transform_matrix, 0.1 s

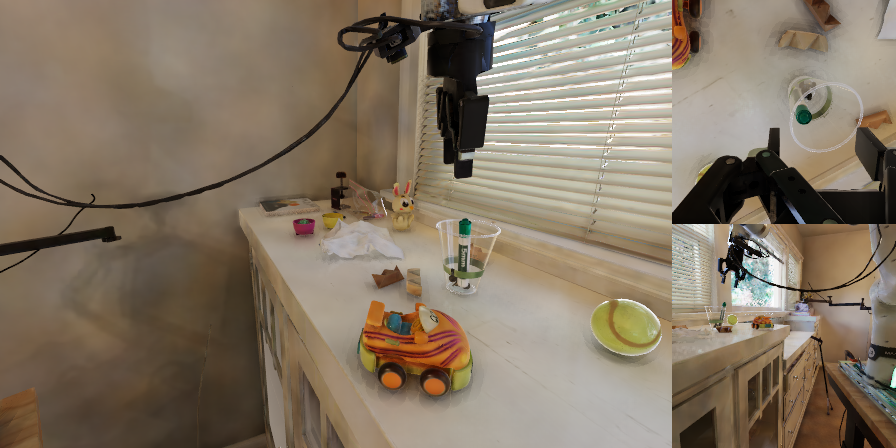R 627 -243 215, 22 6 -97, 72 67 20, 60. Camera 194 -461 263, 66 70 -28, 73 -69 -1
matrix: -0.663 0.716 0.220 0.627 0.741 0.669 0.058 -0.243 -0.105 0.201 -0.974 0.215; gripper: 0.060

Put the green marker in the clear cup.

matrix: -0.658 0.723 0.208 0.628 0.747 0.662 0.060 -0.243 -0.094 0.195 -0.976 0.212
